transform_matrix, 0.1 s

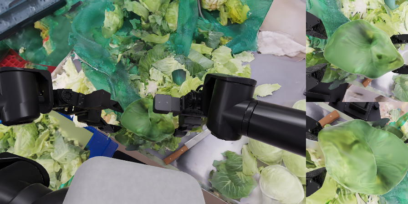R 344 -1 99, -10 22 -97, 92 39 -1, 55. L 270 183 109, 23 -52 -82, -92 -39 0, 53. Camera 162 -2 813, 30 14 -94, 43 -90 0
right matrix: -0.381 0.919 -0.100 0.344 0.893 0.394 0.219 -0.001 0.241 -0.006 -0.971 0.099; gripper: 0.055
left matrix: 0.322 -0.919 0.227 0.270 -0.756 -0.394 -0.523 0.183 0.570 -0.004 -0.822 0.109; gripper: 0.053

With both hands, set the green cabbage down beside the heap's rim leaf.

right matrix: -0.383 0.918 -0.099 0.340 0.892 0.395 0.220 0.007 0.241 -0.004 -0.971 0.099; gripper: 0.054
left matrix: 0.323 -0.920 0.222 0.274 -0.758 -0.391 -0.522 0.172 0.567 0.001 -0.823 0.104; gripper: 0.054
